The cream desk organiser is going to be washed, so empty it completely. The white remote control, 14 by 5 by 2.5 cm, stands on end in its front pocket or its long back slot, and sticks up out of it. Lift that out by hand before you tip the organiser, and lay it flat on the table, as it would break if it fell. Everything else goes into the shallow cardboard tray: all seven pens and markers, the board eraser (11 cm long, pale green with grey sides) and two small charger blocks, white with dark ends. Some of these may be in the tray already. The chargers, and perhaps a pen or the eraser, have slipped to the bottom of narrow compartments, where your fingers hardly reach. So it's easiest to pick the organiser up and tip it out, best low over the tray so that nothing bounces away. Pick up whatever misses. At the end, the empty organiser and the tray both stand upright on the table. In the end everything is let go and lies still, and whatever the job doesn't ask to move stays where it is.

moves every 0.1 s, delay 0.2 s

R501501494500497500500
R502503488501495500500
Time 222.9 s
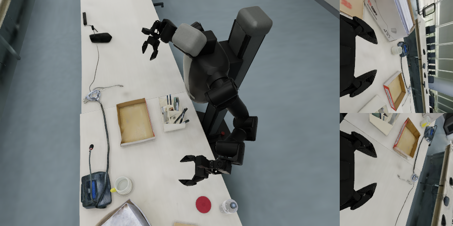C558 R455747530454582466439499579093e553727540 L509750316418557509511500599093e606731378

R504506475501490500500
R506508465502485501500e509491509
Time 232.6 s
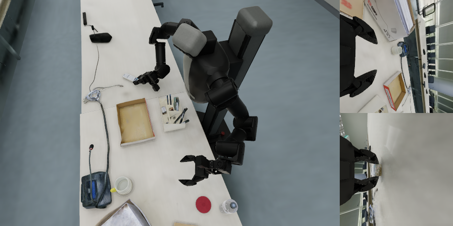C558 R426799521433561542447500415045e490703546 L509750316418557509511500599093e606731378

hold
R501500501500500500531 L498500506500503500500
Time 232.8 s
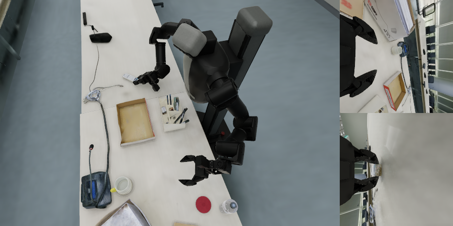C558 R426799521433561542447500415045e490703546 L509750316418557509511500599093e606731378

R500500501500500500531 L497501512500505499500
R500500500500500500524 L493502526499511498500
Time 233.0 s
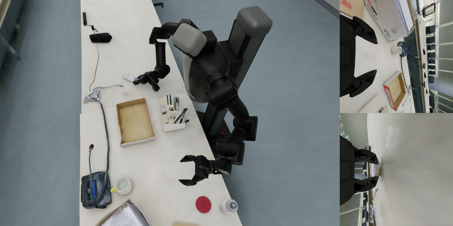C558 R426799521433561542447500415048e490703546 L509750316418557510512500599093e606730378

R499500499500500500509 L490502537498517497500e519484487
L487503549498522497500e521480479
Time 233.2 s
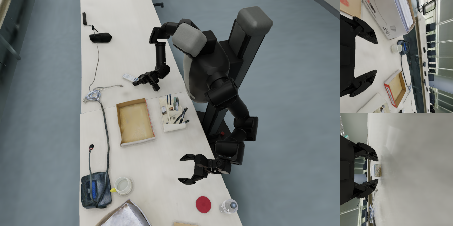C558 R426800521433561542447500415071e490703546 L508750319419558514517500599093e607730377

L487505557498526495500
R501495499 L485505562498528495500
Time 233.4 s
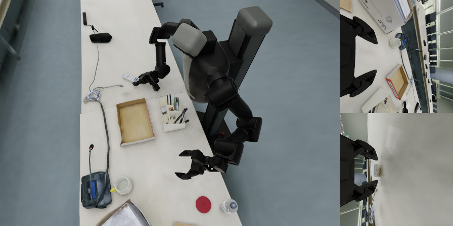C558 R426800521433561542447500415075e490703546 L506750328423559523530501595093e610727374

R502491498 L485504563497528496500
R504480497 L485504564498527496500
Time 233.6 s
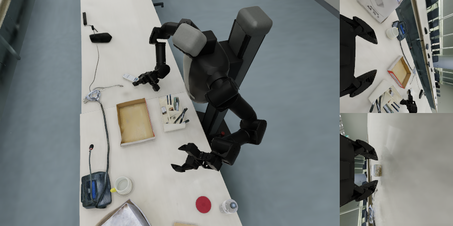C558 R426799521433562542447500415075e490703546 L503751339431562536547501588093e612724369

R506472496 L485504564498527496500
R509461494500500500507 L485503564498524497492
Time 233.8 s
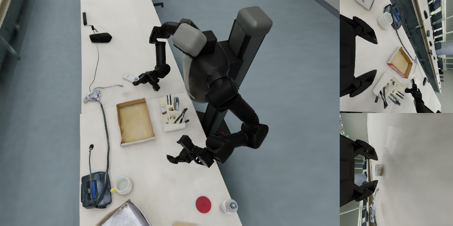C558 R427797521433562542447500415075e490701547 L500752352440565547563501577093e611722362

R512453492500500500507 L486504564499522497492
R511454491499500500513 L486504564499518499480
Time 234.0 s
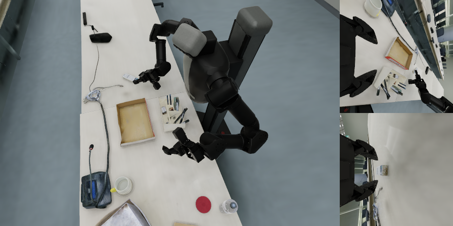C558 R430788519434561543446501416077e491697551 L496753368454568558579500562092e606721352

R511457491499500501510 L486505564499516500484
R508469494499500501510e511490512 L488505566500515500475
